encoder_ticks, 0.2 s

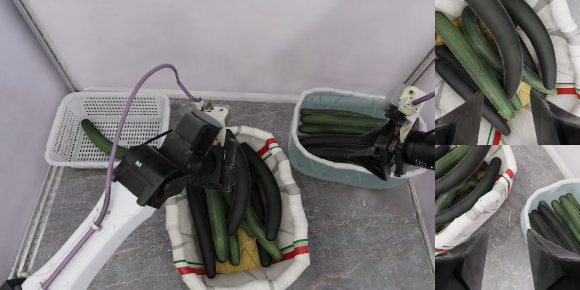R joints -11 92 119 -77 -49 -49, 348 -258 383, 55 67 -50, 81 -58 10, 45. L joints -40 105 118 -64 1 -24, 332 8 289, 47 -43 -77, -34 -89 29, 53. Camera 70 20 888, 49 -1 -87, 0 -100 1
1921,3095,3406,1167,1488,1489,45,1596,3241,3396,1325,2064,1770,53

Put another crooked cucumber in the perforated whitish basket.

1902,3056,3391,1087,1368,1456,45,1552,3297,3408,1365,1940,1640,53
